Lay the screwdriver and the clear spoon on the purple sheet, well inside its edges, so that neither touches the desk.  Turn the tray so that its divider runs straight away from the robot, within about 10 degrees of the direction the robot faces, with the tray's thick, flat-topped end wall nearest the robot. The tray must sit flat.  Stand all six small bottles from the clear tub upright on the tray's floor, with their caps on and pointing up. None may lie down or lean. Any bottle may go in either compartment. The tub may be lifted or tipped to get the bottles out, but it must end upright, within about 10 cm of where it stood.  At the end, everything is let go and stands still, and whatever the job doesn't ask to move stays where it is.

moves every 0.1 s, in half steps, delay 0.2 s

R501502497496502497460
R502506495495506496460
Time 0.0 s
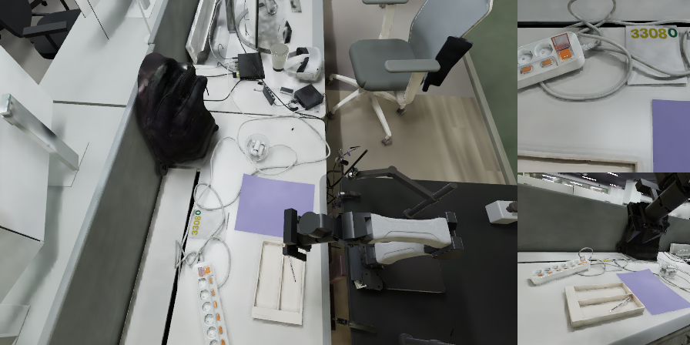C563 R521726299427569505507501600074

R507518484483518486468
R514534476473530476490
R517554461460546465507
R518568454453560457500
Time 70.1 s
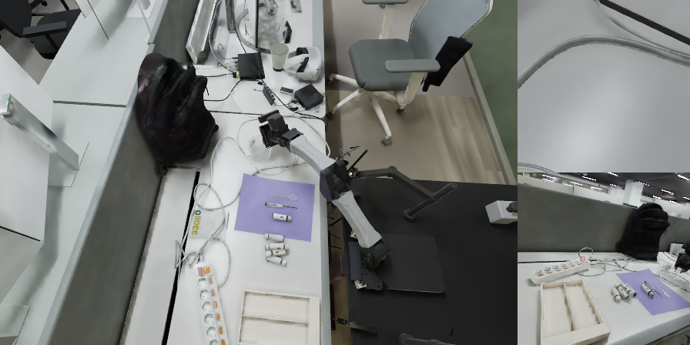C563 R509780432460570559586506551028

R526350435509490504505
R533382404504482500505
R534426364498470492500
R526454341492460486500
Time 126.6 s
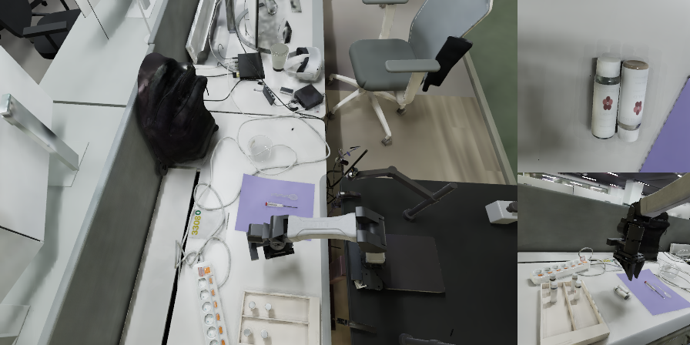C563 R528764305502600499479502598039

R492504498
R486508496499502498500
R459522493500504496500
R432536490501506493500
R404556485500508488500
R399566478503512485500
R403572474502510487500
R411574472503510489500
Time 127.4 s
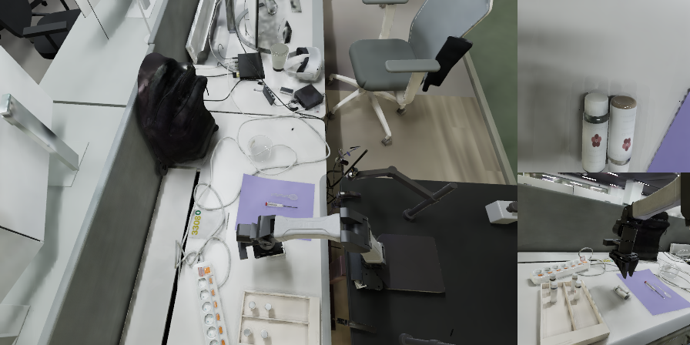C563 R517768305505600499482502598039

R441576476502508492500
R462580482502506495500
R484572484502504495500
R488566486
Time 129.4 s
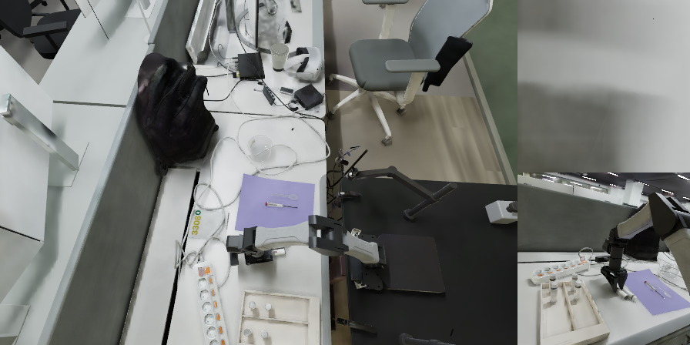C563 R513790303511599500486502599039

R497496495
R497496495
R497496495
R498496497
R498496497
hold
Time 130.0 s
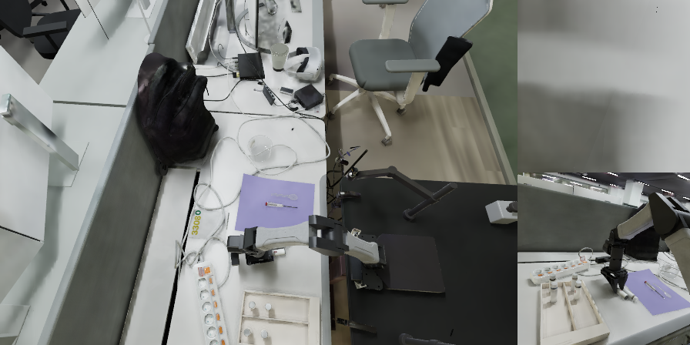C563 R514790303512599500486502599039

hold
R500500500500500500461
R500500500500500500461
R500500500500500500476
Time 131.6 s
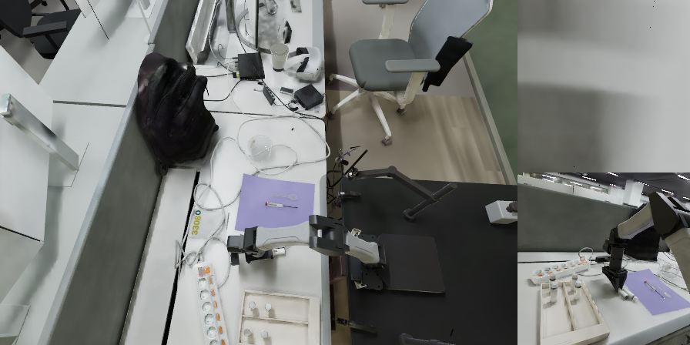C563 R514789303512599500487502599020

R478400480508494523490
R476396449519486542490
R487400418528480555490
R507420389535478567490
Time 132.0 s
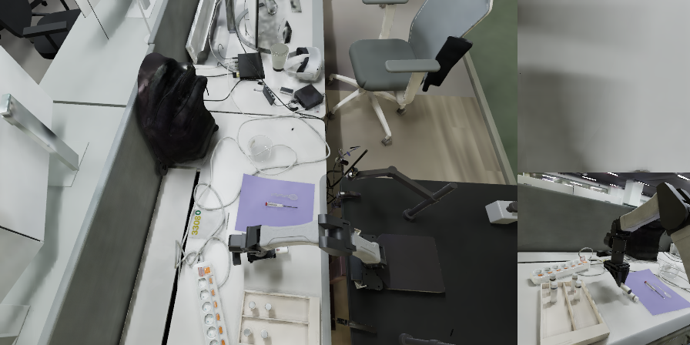C563 R515778302508600503485498599020

R521440376537480575490
R528456377531490581490
R529464383522498584490
R527478389507506587490
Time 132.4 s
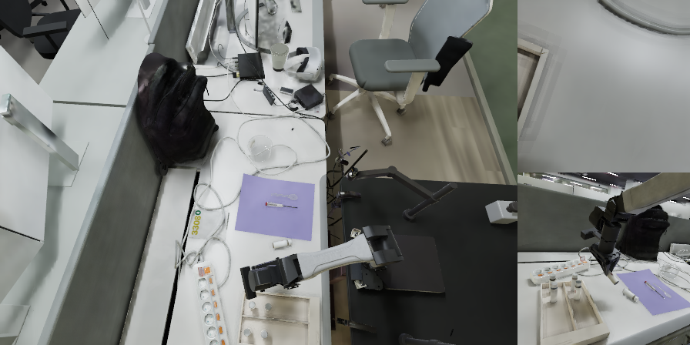C563 R513763280461591514475475594020

R527488391497510589490
R530504394482514583490
R530518398472518577490
R529536413465518565490
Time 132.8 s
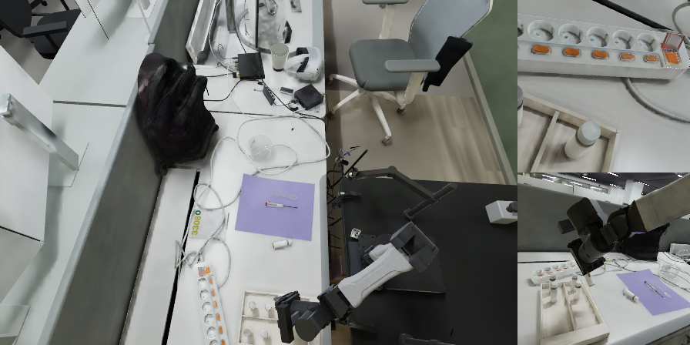C563 R514756254417555507487469594020

R526562424466518551490
R526596460484516525490
R522610481497514511490
R513600502504510503490
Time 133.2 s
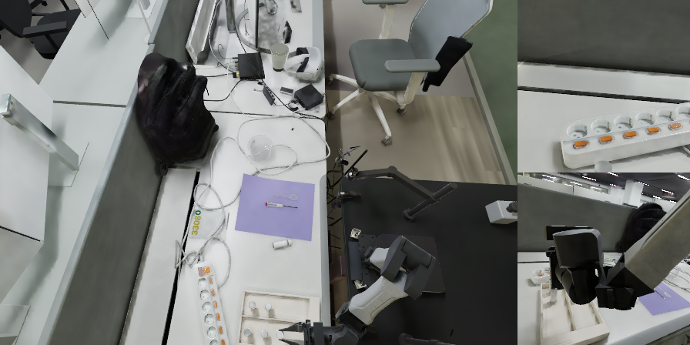C563 R517754233401514500500497600020

R508594510508508498490
R508582514512504493490
R506572510512502493490
R505560509509500495490
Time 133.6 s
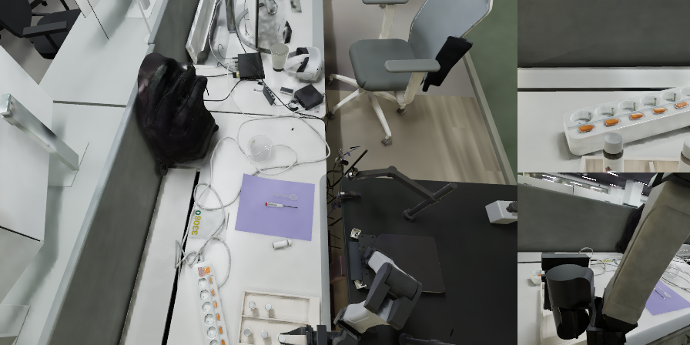C563 R518766231401509504505502600020

R505554509509500495490
R505548509510500494490
R505542509510500494490
R505536509509500495490
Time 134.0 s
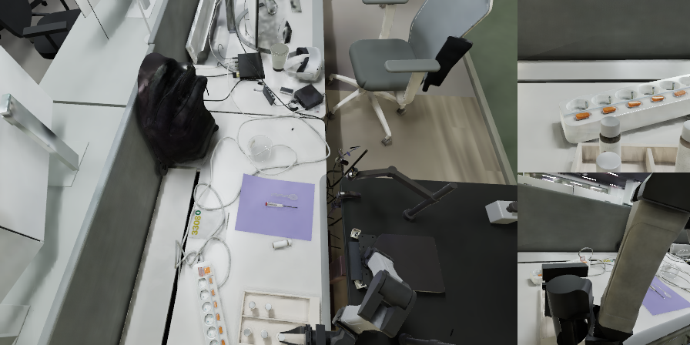C563 R518770231401509505505501600020

R505534509509500495490
R505536509510500494490
R505536509510500494490
R504528507509500495490
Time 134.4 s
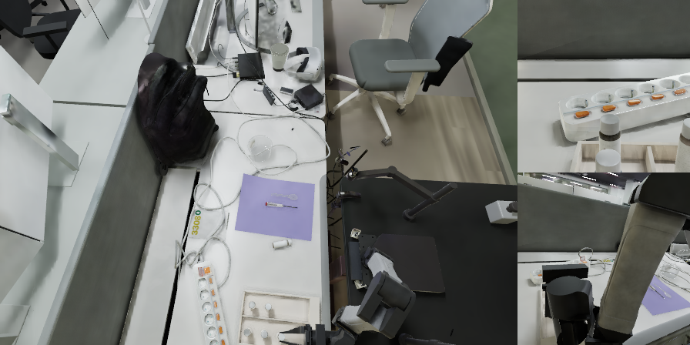C563 R518771231401509505505501600020

R502516503
R501506502
hold
hold
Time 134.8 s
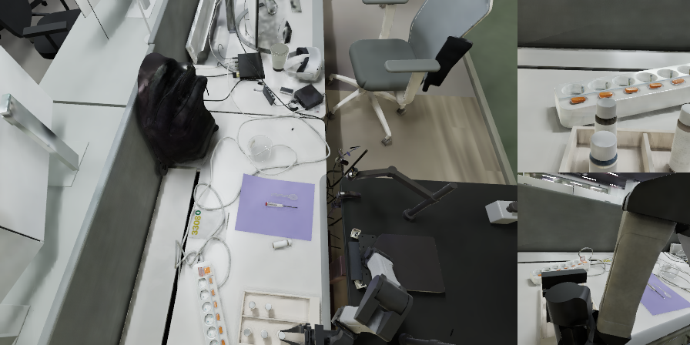C563 R519775232401511505505498600020

hold
R500500500500500500532
R500500500500500500532
R500500500500500500530
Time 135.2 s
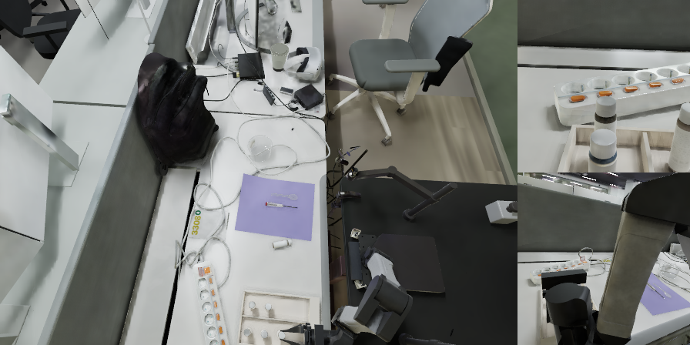C563 R519775232401511505505497600021

R500500500500500500508
hold
hold
hold
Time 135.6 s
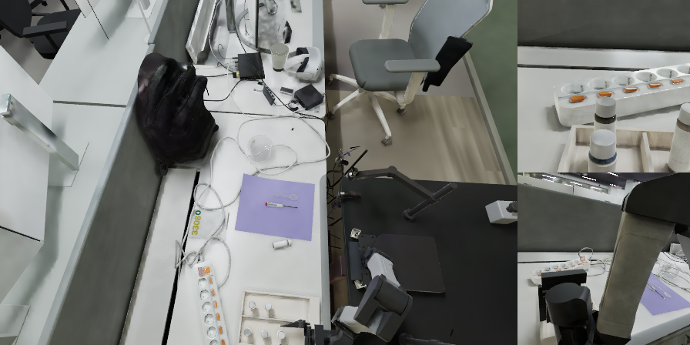C563 R519775232401511505505497600052

hold
R504498500
R509498500
R529494498
R547488494
R562468496499500498500
R564442499
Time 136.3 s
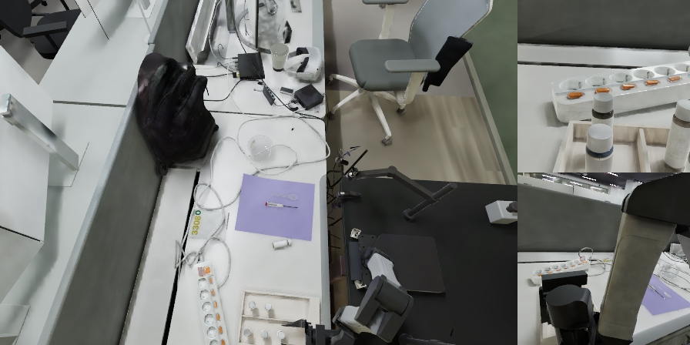C563 R521776233401512506505495600052

R546424529498504497487
R533428559507504487487
R520456606517504470500
R506474634519504460500
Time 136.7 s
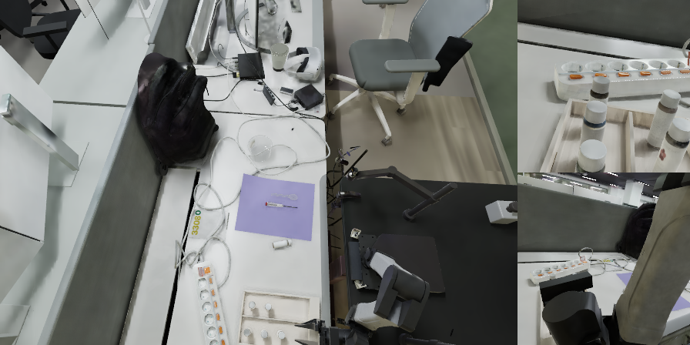C563 R532773236402518506502482598038

R498494645510500449500
R500506640504494441500
R503514633491486439500
R507518629481480437500
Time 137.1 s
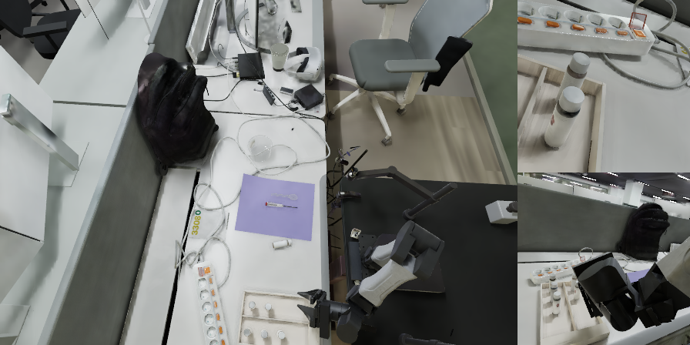C563 R535770264411541520503462593039

R510522625470476441500
R509522619459470447500
R494508600447468466500
R474488585441468485500
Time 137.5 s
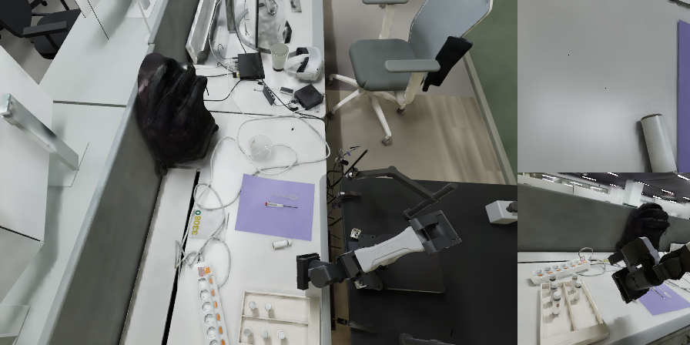C563 R539776295435573523498468595039

R466482546452468499500
R467480518465470508500
R469476494479474512500
R472474490486482512500
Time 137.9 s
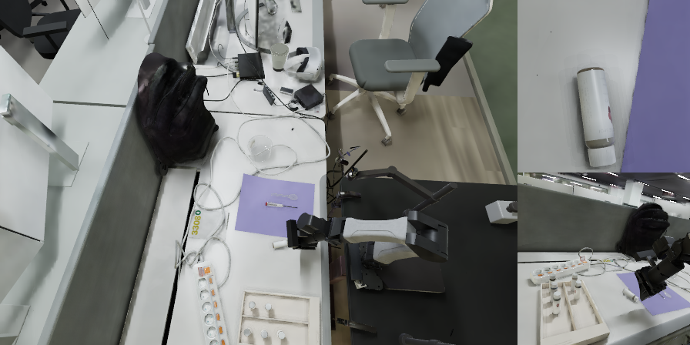C563 R541779313449586502493494600039

R474474494492490511500
R477476499496494509500
R479476503498498508500
R480476504498498508500
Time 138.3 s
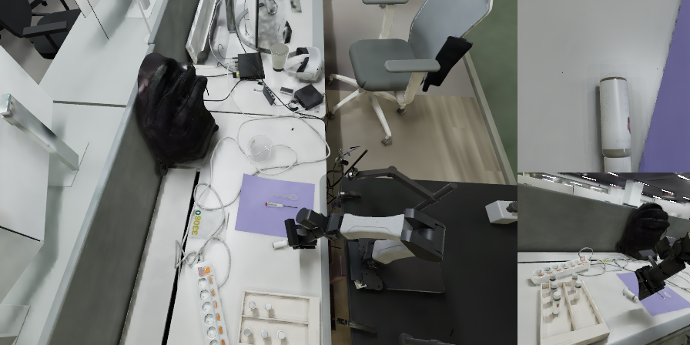C563 R540779311448585491485501599039

R482480505499500507500
R490488503
R497494502
R498496501
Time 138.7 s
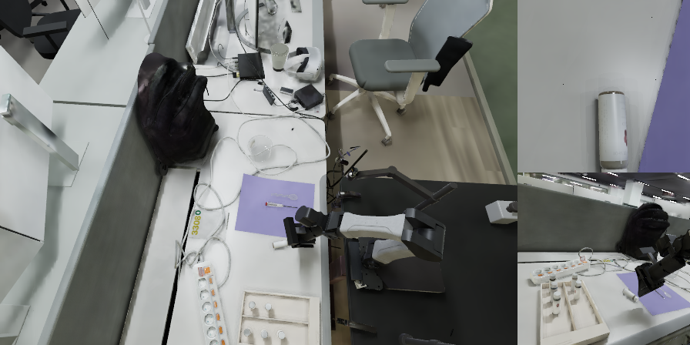C563 R538777312445583490484501599039

R498496501
R498496501
R498496501
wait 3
R491500500498500508500
R485502502497500515500
R461514499493498541500
R453534490486494558500
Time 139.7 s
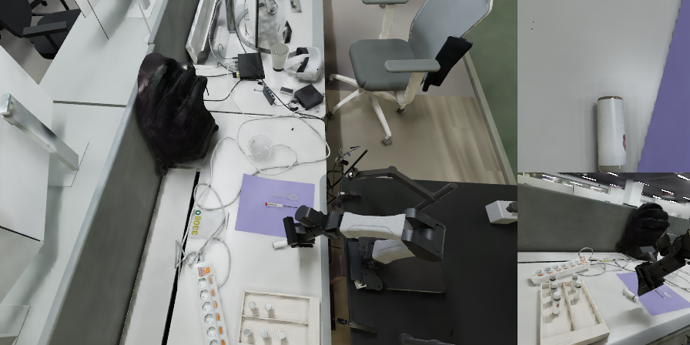C563 R536776313442581491484500599039

R476564472479490548500
R501596456470488528500
R524606452471490505500
R536598457475494491500
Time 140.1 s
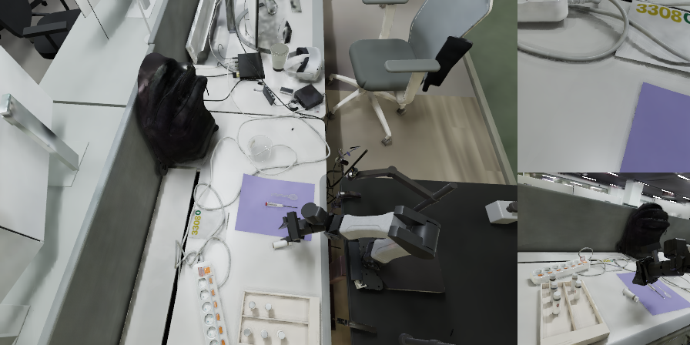C563 R520773317414551492484489598039

R536572466482496487500
R534552474484498488500
R532540480487500489500
R531534483490500490500
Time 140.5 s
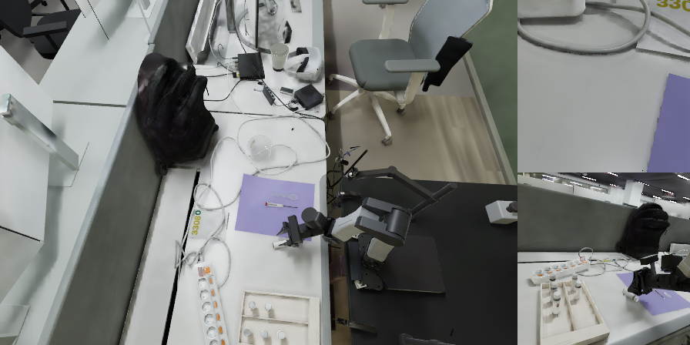C563 R520783314413546485481495598039

R533534482491500489500
R532534480491500489500
R533534482491500489500
R526528485492500490500
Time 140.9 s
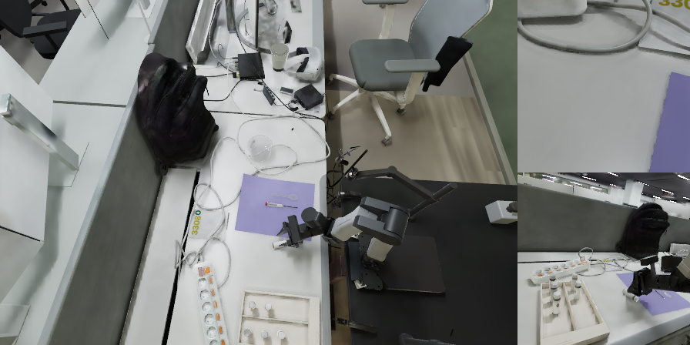C563 R521784314413546484480496598039

R514514492495500496500
R503504498
hold
R500500500500500500461
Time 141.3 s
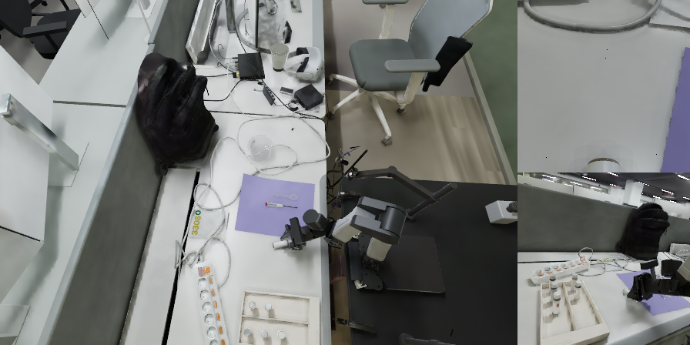C563 R524787312415549482480501598039

R500500500500500500461
R500500500500500500476
R500500500500500500480
R500500500500500500480
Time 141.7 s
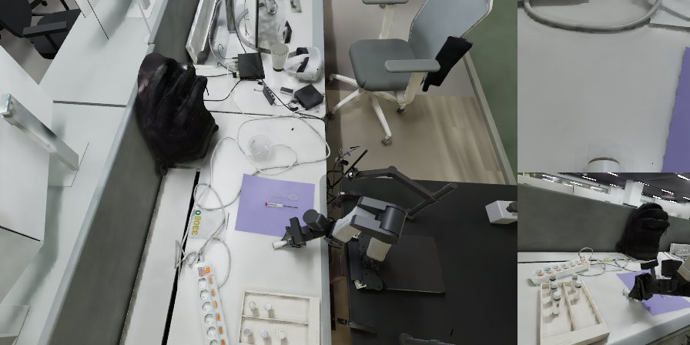C563 R524787312415549482480501598020

R500500500500500500480
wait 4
R500496500
R500490500
R500468500
R499446498
R493420492494502497490
R484400488488504495490
R475394471474508487490
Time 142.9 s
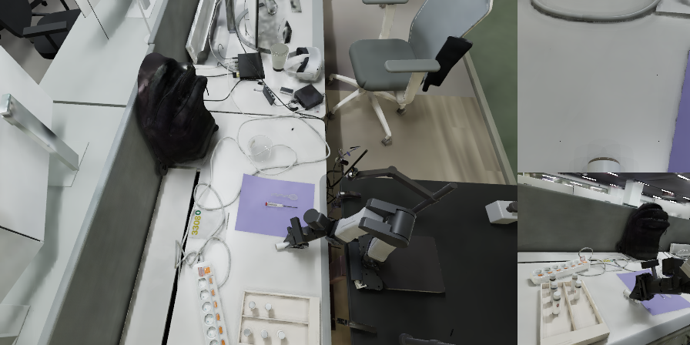C563 R528786310418554480481506598020

R468396454462514480490
R475412431450520464490
R484426417445526450490
R487434411447532442490
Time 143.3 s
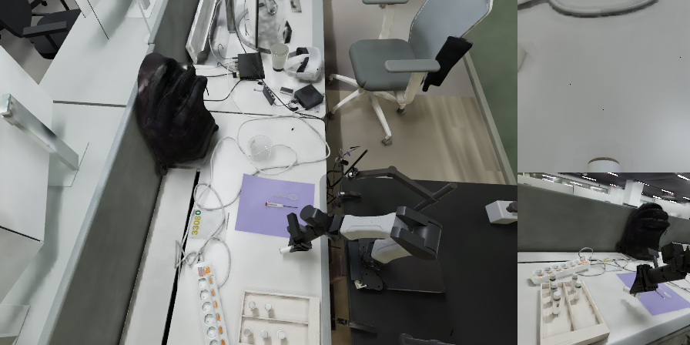C563 R531777304427563474487524596020

R485440412452536438490
R491456409458542429490
R494466407464544424490
R496472402474548421490
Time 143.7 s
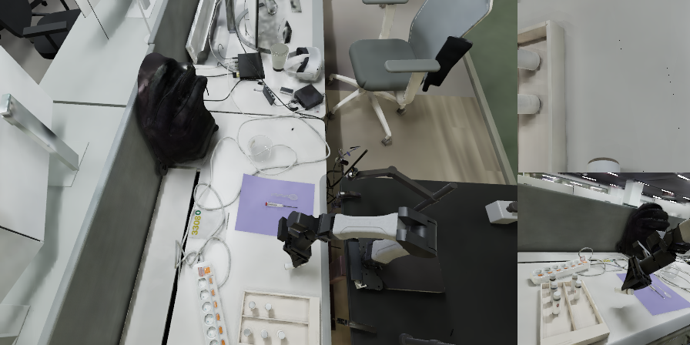C563 R533770289450576459512553584020

R496478402482550418490
R495484400495552416490
R495490400502554414490
R492500408512550422490
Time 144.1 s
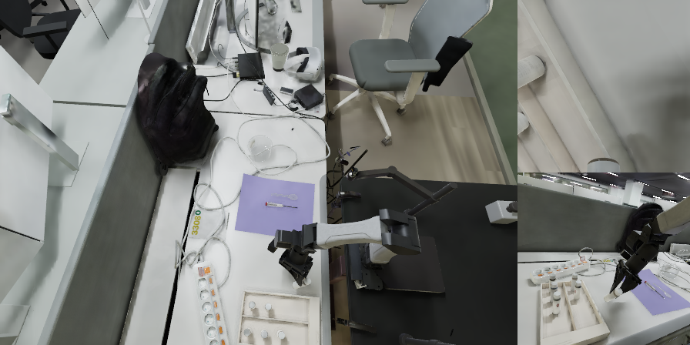C563 R538768271486587452558546567020

R490510416517546431490
R488524441518536454490
R484536459513526470490
R481540478511516487490
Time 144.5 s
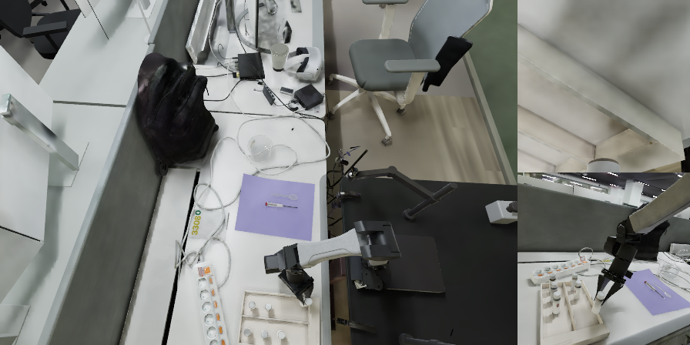C563 R541770257517588455585511552020

R479542487507508496490
R478532489
R486526492
R489520492
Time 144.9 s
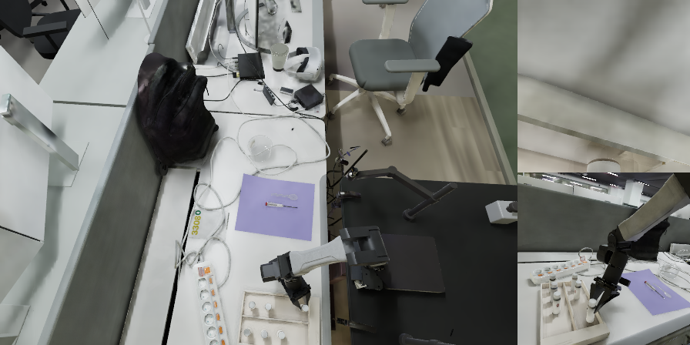C563 R540777254522588457590499544020

R486516492
R489510492502496503490
R489506492503496505490
R489506492503496505490
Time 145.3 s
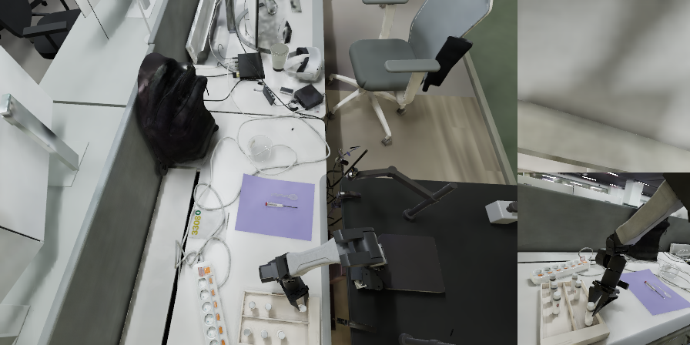C563 R539781254522587457590498543020

R489506492503496505490
R489506492502496503490
R489506492502496503490
R489506492502496503490
R490506494503496505490
R490506494505496504490
R490506494505496504490
R490506494505496504533
R490506494505496504533
R490506494505496504529
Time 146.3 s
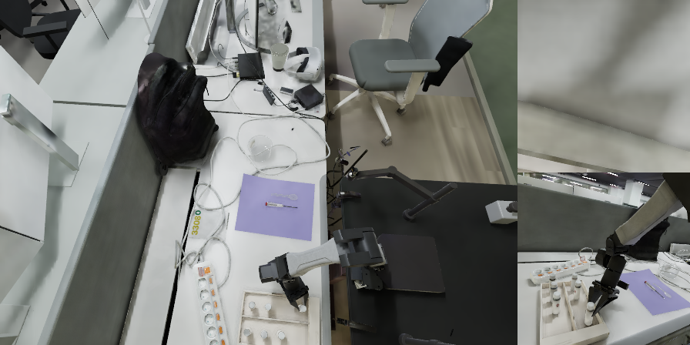C563 R539781254522587457590498543021

R495498498502498503508
R493492499
R496494500
R496492500
